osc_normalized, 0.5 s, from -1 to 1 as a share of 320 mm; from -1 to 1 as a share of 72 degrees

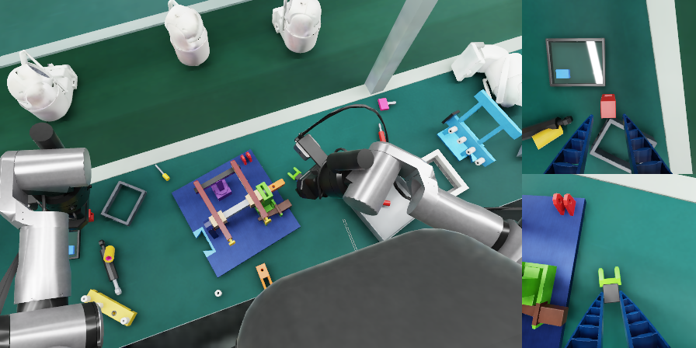R 376 -170 36, 39 25 -89, 40 -91 -8, 19. L 462 349 64, 5 25 -97, 98 -18 0, 38. Camera 144 23 878, 31 -11 -94, -33 -95 0

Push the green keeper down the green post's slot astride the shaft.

[0.060, 0.024, 0.095, 0.210, 0.347, -0.442, 1.00, 0.000, 0.000, 0.000, 0.000, 0.000, 0.000, 0.27]
